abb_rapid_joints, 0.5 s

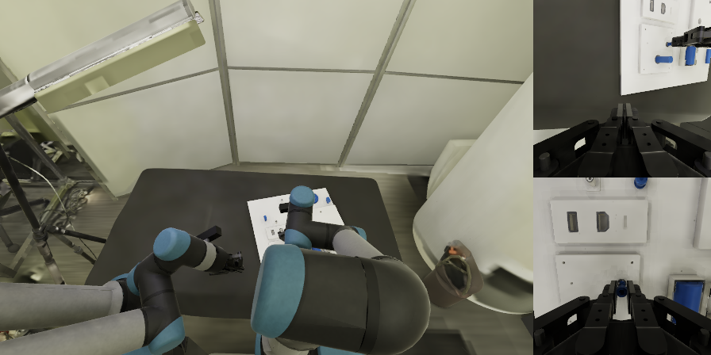R joints -190 -90 138 -138 -90 -22, 376 -178 56, 0 0 -100, 22 -98 0, 11. L joints -244 -122 156 -156 -97 -78, 232 18 153, 12 -52 -85, 19 -83 53, 1. Camera -89 -55 959, 66 -2 -75, -1 -100 2
T_ROB_R: MoveAbsJ [-190.0,-90.2,138.5,-138.0,-90.1,-22.3], vmax, fine, tool0;
T_ROB_R: g_MoveTo 11.3;
T_ROB_L: MoveAbsJ [-243.5,-122.3,156.4,-155.6,-97.1,-78.3], vmax, fine, tool0;
T_ROB_L: g_MoveTo 1.1;

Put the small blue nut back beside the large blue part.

T_ROB_R: MoveAbsJ [-197.6,-76.2,115.7,-118.2,-90.0,-30.0], vmax, fine, tool0;
T_ROB_R: g_MoveTo 0.0;
T_ROB_L: g_MoveTo 0.0;
